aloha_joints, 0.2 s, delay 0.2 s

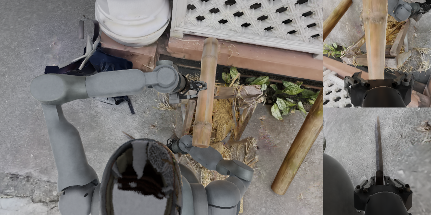R joints -37 59 -41 70 41 -30 -30, 275 10 -1, -11 64 -76, 74 -46 -49, 25. L joints 129 69 -114 -99 1 -6 56, 474 -170 589, 32 -50 -80, 11 86 -50, 95. Camera 28 -25 1428, 38 1 -92, 5 -100 1
[2.256, 1.213, -1.988, -1.733, 0.026, -0.103, 0.973, 0.99, -0.650, 1.036, -0.712, 1.218, 0.711, -0.530, -0.517, 0.26]

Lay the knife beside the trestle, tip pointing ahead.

[2.256, 1.213, -1.988, -1.733, 0.026, -0.103, 0.973, 0.99, -0.721, 1.002, -0.598, 1.348, 0.808, -0.594, -0.295, 0.00]
